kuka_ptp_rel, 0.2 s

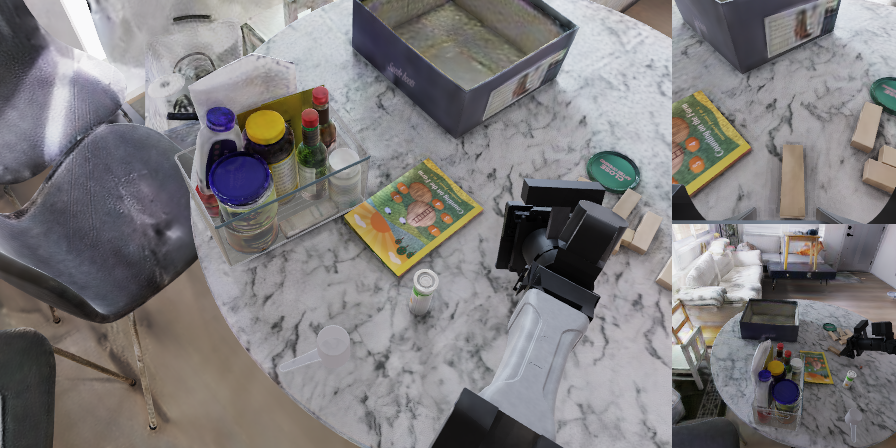R joints -21 143 116 -9 -25 -17, 622 -171 41, 84 13 -52, 16 -99 0, 51. Camera 149 4 769, 52 12 -85, 22 -97 0

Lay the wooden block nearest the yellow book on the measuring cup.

PTP_REL {A1 -0.13, A2 0.84, A3 0.96, A4 -0.29, A5 -0.14, A6 -0.04}
GRIP(51.3)
